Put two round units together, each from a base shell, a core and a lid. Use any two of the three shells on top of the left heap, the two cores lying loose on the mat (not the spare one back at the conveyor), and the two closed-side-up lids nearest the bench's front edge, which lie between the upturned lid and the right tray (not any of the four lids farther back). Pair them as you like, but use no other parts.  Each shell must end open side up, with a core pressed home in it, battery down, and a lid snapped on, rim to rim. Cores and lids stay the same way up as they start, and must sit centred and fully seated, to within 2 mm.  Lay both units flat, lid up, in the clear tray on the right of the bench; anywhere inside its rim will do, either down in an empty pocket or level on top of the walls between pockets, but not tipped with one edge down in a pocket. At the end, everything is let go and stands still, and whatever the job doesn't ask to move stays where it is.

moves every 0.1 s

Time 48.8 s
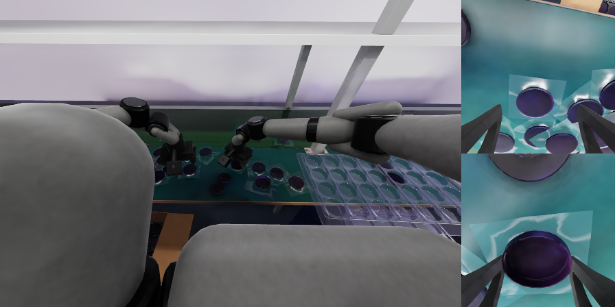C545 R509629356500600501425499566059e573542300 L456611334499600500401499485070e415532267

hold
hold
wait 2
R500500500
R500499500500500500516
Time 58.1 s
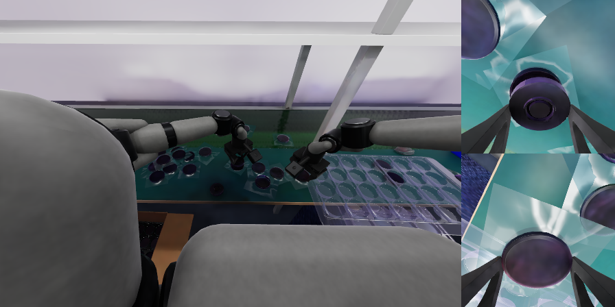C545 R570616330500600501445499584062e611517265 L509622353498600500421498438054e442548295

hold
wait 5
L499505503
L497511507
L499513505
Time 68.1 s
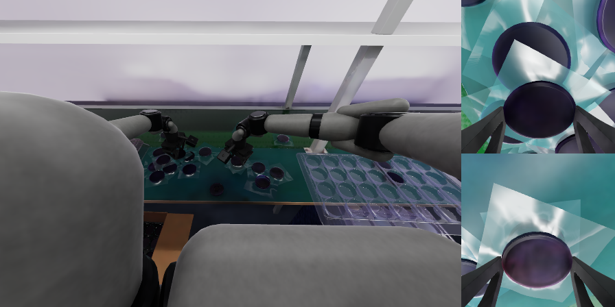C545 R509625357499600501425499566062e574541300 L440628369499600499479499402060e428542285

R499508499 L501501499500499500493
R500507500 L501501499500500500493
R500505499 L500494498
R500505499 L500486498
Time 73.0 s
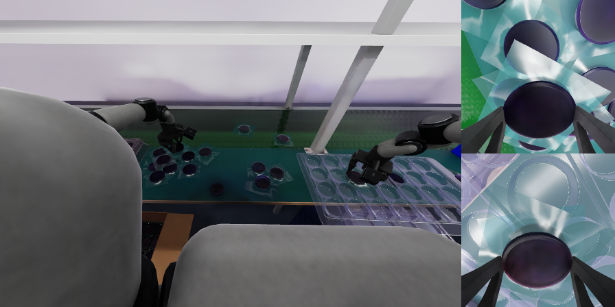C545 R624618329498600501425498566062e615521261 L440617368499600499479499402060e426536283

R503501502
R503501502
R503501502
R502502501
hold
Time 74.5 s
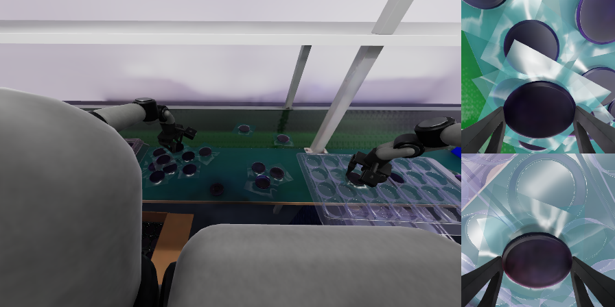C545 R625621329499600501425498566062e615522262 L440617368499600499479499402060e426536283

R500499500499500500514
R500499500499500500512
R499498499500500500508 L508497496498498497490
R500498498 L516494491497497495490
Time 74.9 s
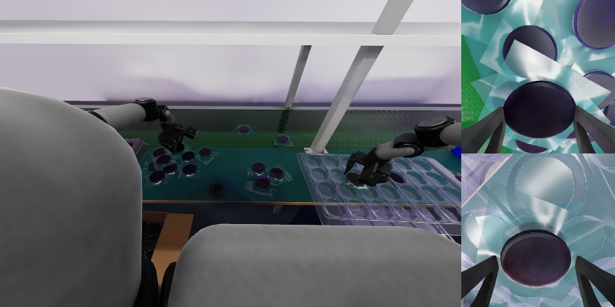C545 R625621330499600501425498566072e615522262 L442617367502600497481498402060e425536282

R500487499 L525491486495493488490
R501478499 L530489483492489481490
R494465500499500504500 L529489481491487479490
R488455502499500508500 L529488484492487479490
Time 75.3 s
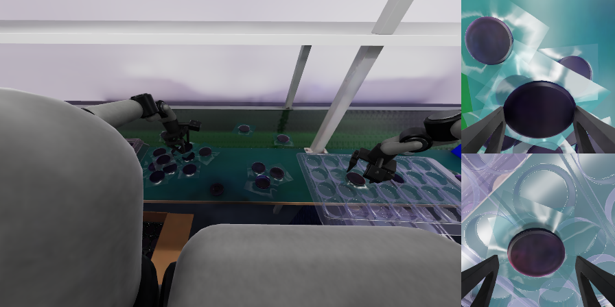C545 R622613328494600498425497566072e615519260 L455611361529595489494490401060e423534280

R471460503499500516500 L531492481490488479490
R458468503499500521500 L530493481490487479490
R444482501498499524500 L530490482491487478490
R436490501497499526500 L529490483492487479490
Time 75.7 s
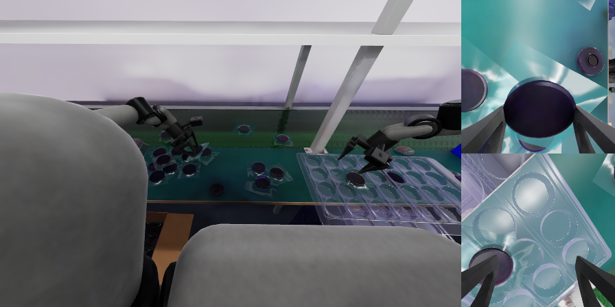C545 R604601331464593498430474566072e615518261 L469607352559579483506475403060e420535276

R431494500496498528500 L528491483491487479490
R431497497495498528500 L529491483491487479490
R431498497495498528500 L529491484491487479490
R431496498496499529500 L529491483491487479490
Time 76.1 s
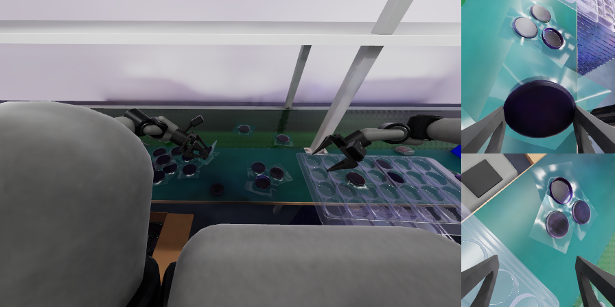C545 R577598332431572494444451567072e614524266 L482601345583554487513459410060e417537271

R428494499496498529505 L529492482490487479490
R429494499496498529505 L529493481490487479490
R429493499496499529500 L530494481490487479490
R429492499496499529500 L530494481490487479490
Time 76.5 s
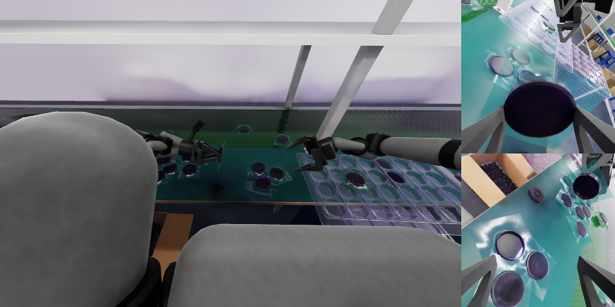C545 R549596333408539491466436569076e611537273 L495596338597524498513442420060e414539266

R430491498497498529500 L529493482491488480490
R431491498497498529500 L528493482491488480490
R440494495497498523500 L522495486494491487490
R449498493497499516500 L517498489496495494490
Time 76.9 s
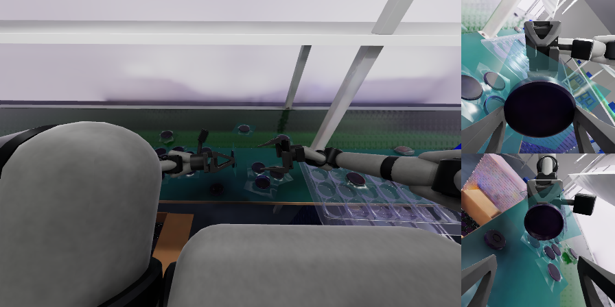C545 R524594332401505488488430570076e605552279 L506593331600502510508431428060e413543263

R464498495499500508500 L507498496499498498490
R474498497 L501498500
R487497499
R496498500 L499501501
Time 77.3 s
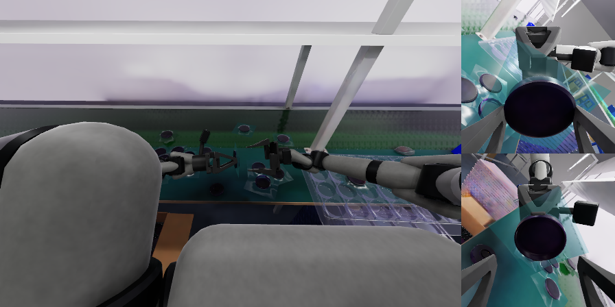C545 R515593331401500488491430571076e603556280 L507592330599500510508431428060e413543263

L499501502
hold
hold
hold
hold
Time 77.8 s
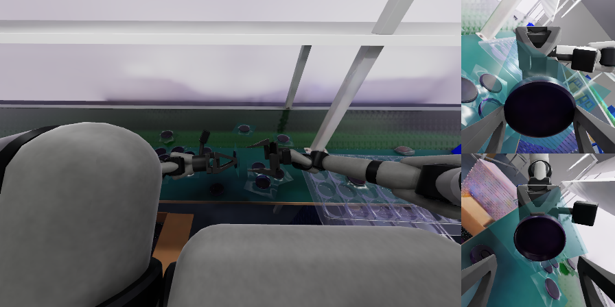C545 R515593331401500488491430571076e603557280 L507593330599500511508431428060e413543263

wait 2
R492498500
R485498499
R480497497
R478497496
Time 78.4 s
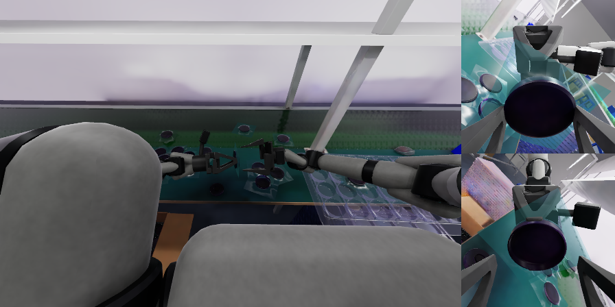C545 R509593331401500489492430571076e602557281 L507593330599500511508431428060e413543263

R483498496
R488499497
R493500498
R495500498
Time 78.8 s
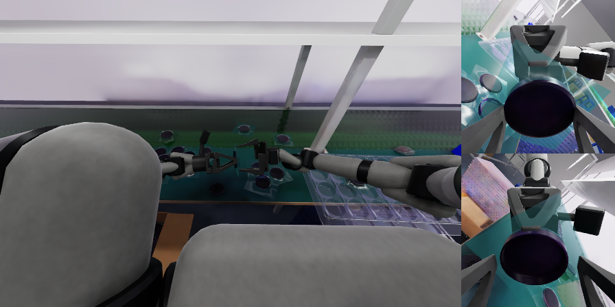C545 R505593331401500489492429570076e601558282 L507593330599500511508431428060e413543263

R497499498
R498500498
R498500498499499501475
R499500499499499501475
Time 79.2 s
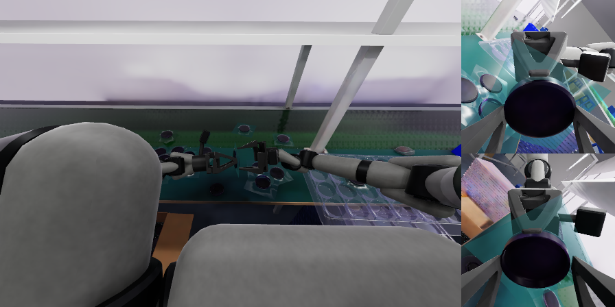C545 R505593331401500488492429570062e601559282 L507592331599500511508431428060e413543263

R499499499499500501488
R499498499500500500493
R500499500500500500493
R500499500500500500493
L500499499500500500514
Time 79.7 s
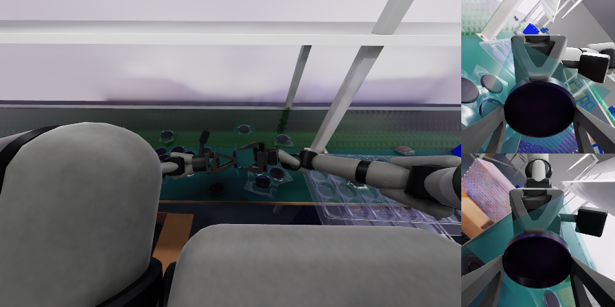C545 R505593330401500488492430570060e600559282 L507592331599500511508431428061e413543263

L500499499500500500511
L500499500500500500507
hold
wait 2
R507502501500500495490 L490500498
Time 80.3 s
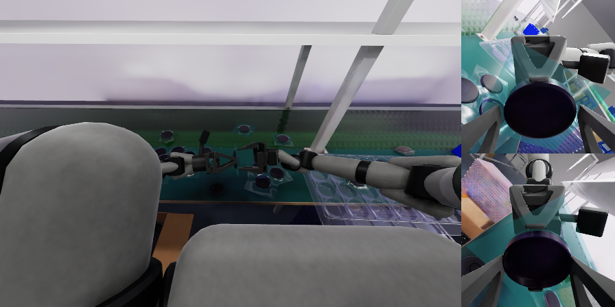C545 R505593330401500488491430571060e601558282 L507592330599500511508431428070e413542262

R514507503501500490490 L480500497501501501500
R515514504503500479490 L476501496507508509500
R512516508504501472490 L476503498513514516500
R506514507505500471490 L478501501515516518500
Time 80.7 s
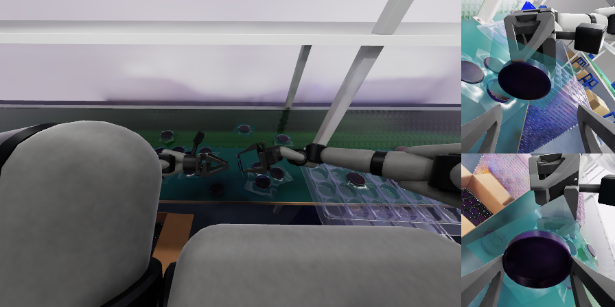C545 R508600332405529490473434570060e604549281 L499595327599513498506439421070e413538261

R504517507505500471490 L480499503516516518500
R502519505504499471490 L481503500515516518500
R501517506504499471490 L481502500515516518500
R499515507505499471490 L481502501515516518500
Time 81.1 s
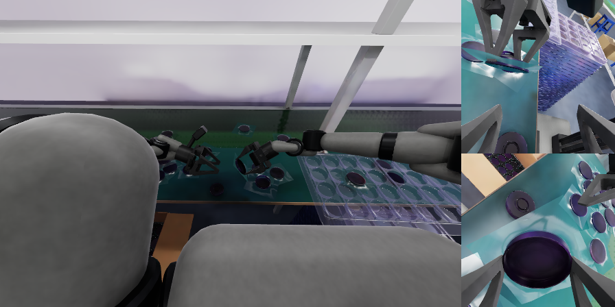C545 R510609335425565492449449569060e602538283 L491598326590540481499459409070e413534262

R495514505505499472490 L481503502515516518500
R496514505504499472490 L481503502515516518500
R497515504504499472490 L482502501515516518500
R497514504504498472490 L483501502515517517500
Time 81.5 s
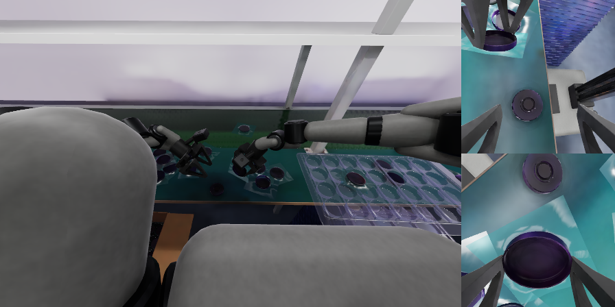C545 R510617336457590496432471568060e594532289 L482603325570566473486476404070e413530263

R496515503504498472490 L485500501515518517500
R496515503504499472490 L484502501515517517500
R499516503504500471490 L485501500515517517500
R498517502503499481490 L483503499515517517500
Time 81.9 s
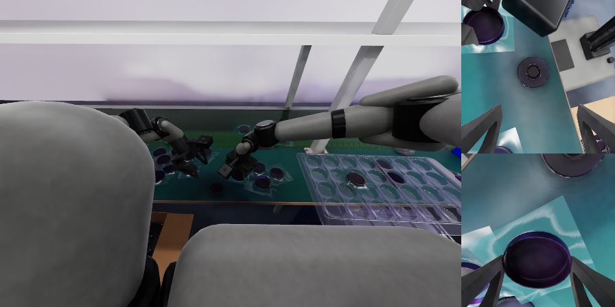C545 R509624337494600499425496567060e581530296 L476605326544586476466491406070e414527262

R496518502502498492490 L482504497514517518500
R502516502 L482504498514517518500
R504513501 L483503499514517517500
R502507500 L482504499514517517500
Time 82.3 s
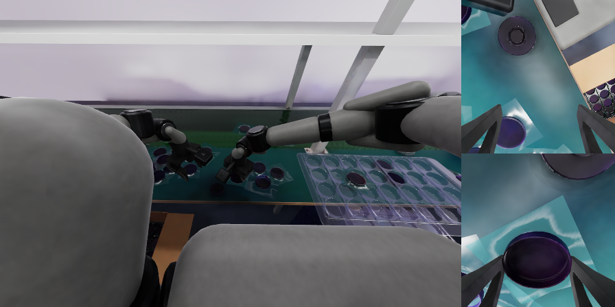C545 R509629337499600500425499566060e576533298 L468609325515598487445498416070e413524260

R500502501 L482504499514517518500
L486502499510511512500
R501500502 L490501499506506506500
R501500502 L493499500503503503500
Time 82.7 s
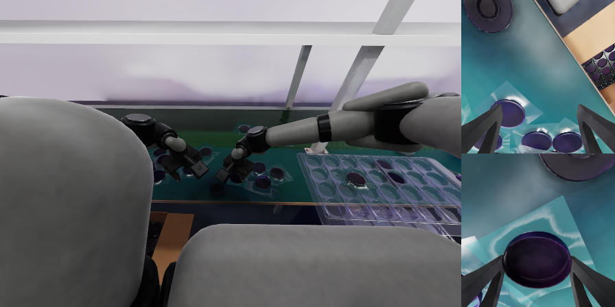C545 R508629338499600500425499566060e576533298 L462611325499600499435498424070e413522258

R502500502 L499498499
R501500501 L501498500
L501498500
L501498500
L501498500
L501498500
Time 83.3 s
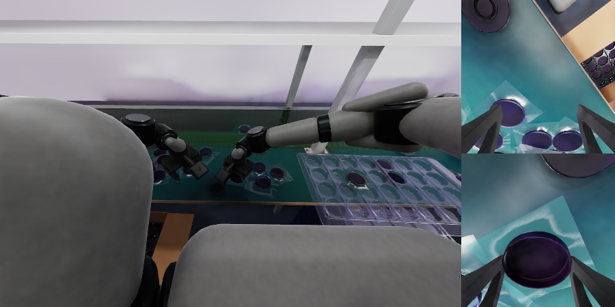C545 R509629338499600501425499566060e576533298 L462611325499600499434499425070e413522257

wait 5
R500500499
R500500499500500500516
R500499500500500500516
R500498500500500500512
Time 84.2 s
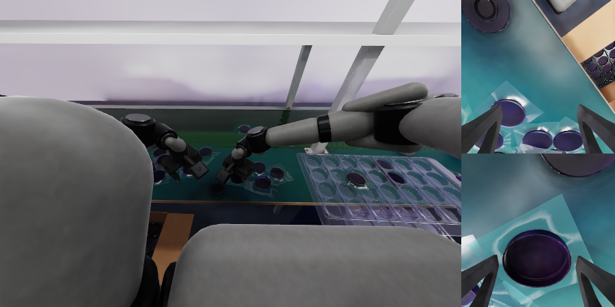C545 R509629338499600501425499566074e576533298 L462611325499600499434499425070e413522257

hold
R500488500
R500478500
R508467501 L509500499
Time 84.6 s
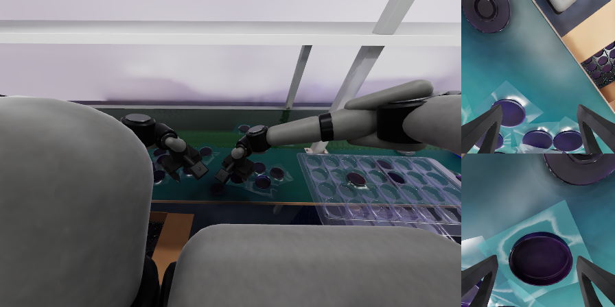C545 R509626336499600500424500565074e578531297 L462611325499600499434499425070e413522258

R516458506501502500500 L518501499
R537467510501504500500 L533503498
R551479509500504500500 L545505497e508512524
R566490510499505499500 L552509496e512515529
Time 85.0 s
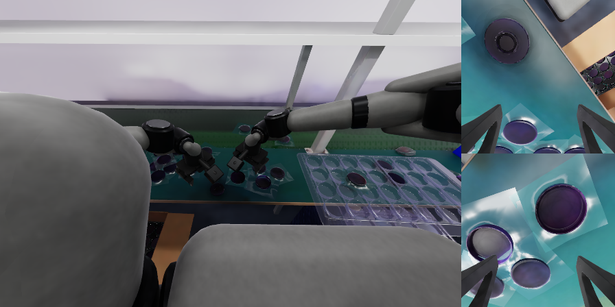C545 R523615340499600500427499568074e587522291 L476613322499600498434498425070e415526263

R572494511500505499500 L550509500
R566498510500504500500 L533515503
R559500510501504500500 L521524498
R541510508501503500500 L507523499
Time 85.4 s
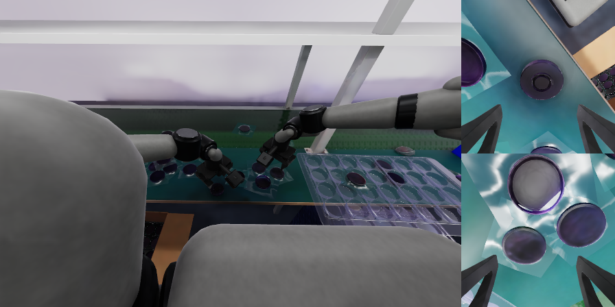C545 R547615343499600501431499572074e597519283 L488619323499600501432500426070e419533272

R526519503 L501521498
R509522498 L500511500
R502521496 L501505499e503497503
R498510499 Le503495503
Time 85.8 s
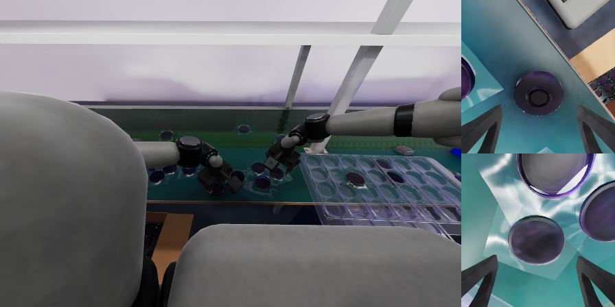C545 R552622344499600501431499573074e598522283 L488624321499600499432498426070e420536273

R498503499 L499499503
L500497505
L500499503
L500499502
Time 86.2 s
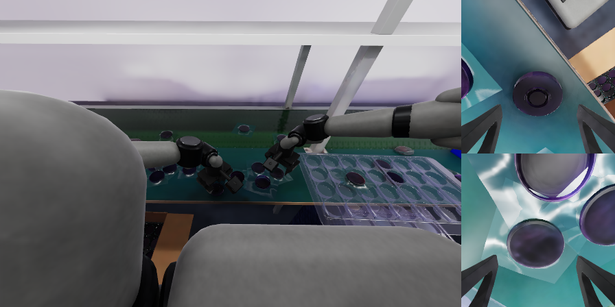C545 R552623344499600501431499572074e598523284 L488624322498600499433498426070e420535273

L500499502
hold
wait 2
R500505499 L500505501
R500511498 L500511500
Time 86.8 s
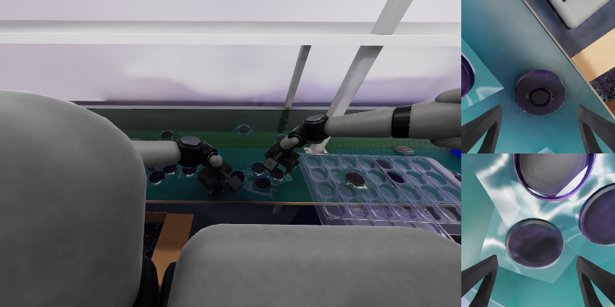C545 R552624344499600501431498572074e598523284 L488624323498600500433499425070e421536274

R500514496 L500511500
R499513496 L500512498
R500509500 L500509498
R500506501 L501508497
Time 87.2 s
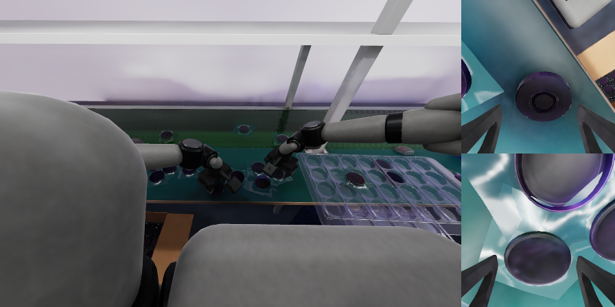C545 R552629343499600501430499572074e598526285 L488627324499600500434499425070e421538275

R500504500 L501506496
R499502500 L500505496
L500504496
L500503496
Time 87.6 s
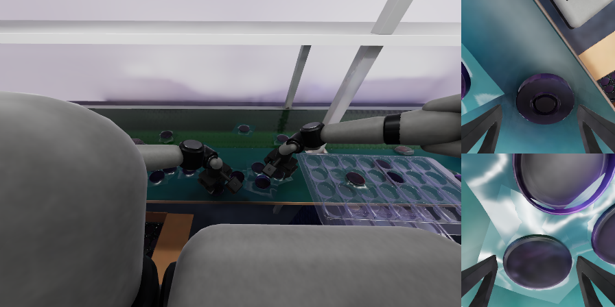C545 R552630343499600501430499572074e598527285 L488628324499600500434499425070e421538275

L500503496
L500503496
L500502496
L500501496
L500500498
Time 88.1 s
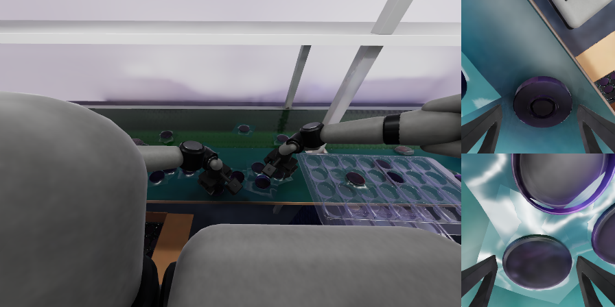C545 R552630343499600501431499572074e598527285 L488629323499600500434499425070e421538275

hold
hold
hold
L500500499
L501501499
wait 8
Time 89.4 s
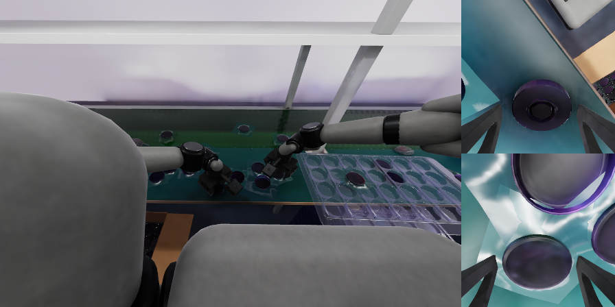C545 R552630343499600501431499572074e598527285 L488629323499600500433499425070e421539275

R500499500500500500479 L500499501500500499476
R500499500500500500479 L499499501500500499476
R500499500500500500490 L499499501500499500488
R500499500500500500493 L499499501500499500493
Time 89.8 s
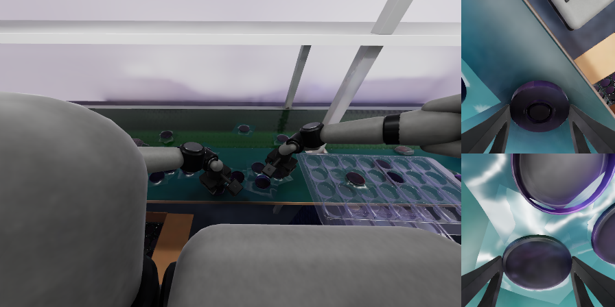C545 R552630343499600501431499572062e598526285 L488630323499600500433500426054e421538275

R500499500500500500493 L499499501500500500493
R500499500500500500493 L498499500500500500493
R500490500 L499490500
R500481500 L500480500
R501470500 L502466503500505500490
R502461502 L507454510501511500490
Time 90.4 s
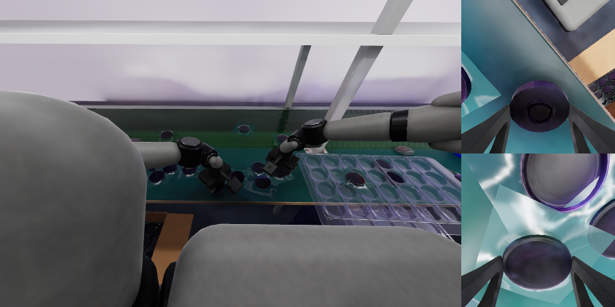C545 R552624342499600500431500572062e598524283 L489623322499600498430498429053e421536275

R502466503 L519461519502513500490
R500473502 L529473522502514500490
R500485499 L542487524500516499490
R499492499 L546494527500516499490
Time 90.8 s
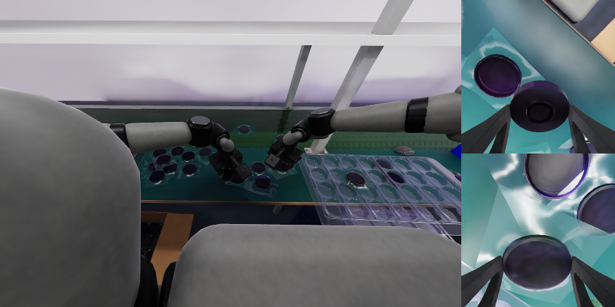C545 R552617342500600501431499572062e599519281 L500615331499600499418498443053e426536281

R500495500 L538502523501512499490
R499495500 L529509514501509499490
R499495500 L514513506500505500490e514505512
R499495500 L504515502e508502506
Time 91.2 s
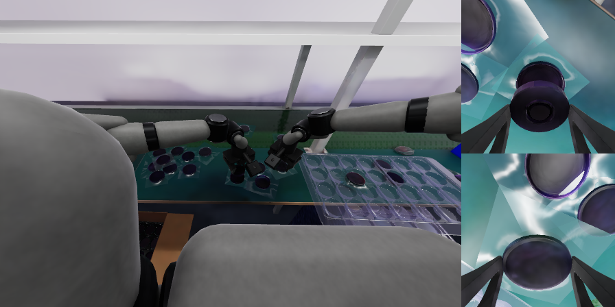C545 R552617342499600500431499572062e599519281 L509619336500600499413499451053e434542289

R500495500 L502509498
R500496500 L502500500
R499498500 L504497500
L503497501
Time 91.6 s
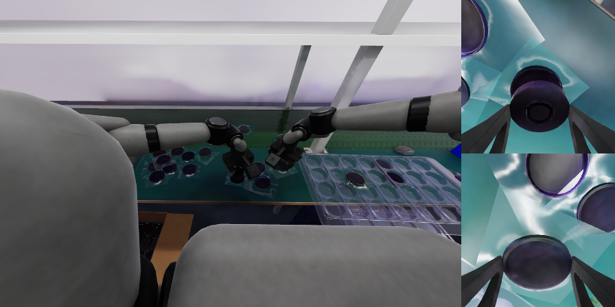C545 R552616342499600500431499572062e600519281 L508621336499600498413498451053e434542289

L502497501
L502497500
L502498500
L501498501
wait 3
L500506501
L499514502
